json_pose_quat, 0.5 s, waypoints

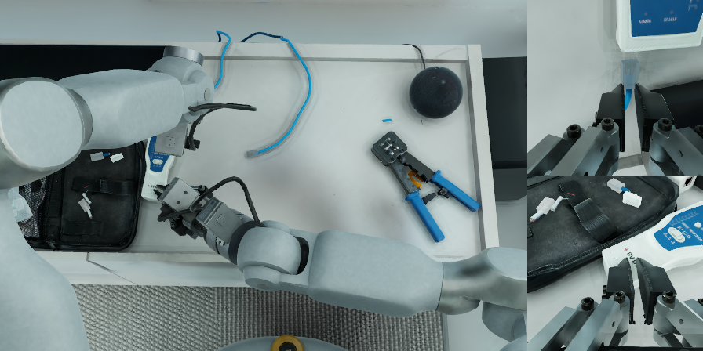R 416 243 33, 48 68 -55, 82 -57 0, 9. L 563 219 25, 23 16 -96, 11 98 19, 11. Camera 156 47 1091, 27 0 -96, 2 -100 0
{"right": {"position": [0.416, 0.243, 0.033], "rotation": [0.220, -0.782, -0.407, -0.419], "gripper": 0.009}, "left": {"position": [0.563, 0.219, 0.025], "rotation": [0.110, 0.066, 0.988, 0.088], "gripper": 0.011}}

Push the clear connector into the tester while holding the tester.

{"right": {"position": [0.412, 0.234, 0.012], "rotation": [0.215, -0.784, -0.411, -0.412], "gripper": 0.008}, "left": {"position": [0.561, 0.228, 0.022], "rotation": [0.108, 0.063, 0.988, 0.087], "gripper": 0.000}}
